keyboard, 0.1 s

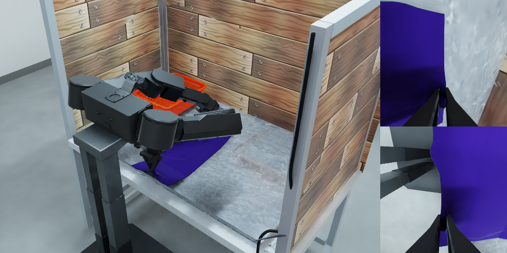R -167 1131 1326, -10 98 -15, 59 18 79, 9. L 151 1174 1744, 32 86 39, 52 -50 69, 9. Camera 1208, 0 56 83, 100 0 0

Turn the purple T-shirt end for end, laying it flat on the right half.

R> w1 x9 L> f1 x9
